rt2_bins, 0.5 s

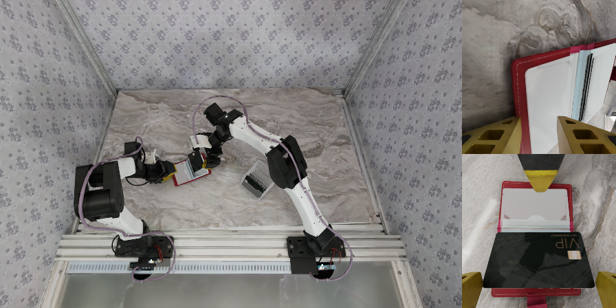R 327 115 82, -21 60 -77, 93 37 4, 84. L 283 234 21, 28 -65 -71, 26 -66 70, 24. Camera -167 -1 955, 50 0 -87, 0 -100 0

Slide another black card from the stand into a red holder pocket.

0 128 128 127 127 128 128 31 128 128 128 128 128 128 192
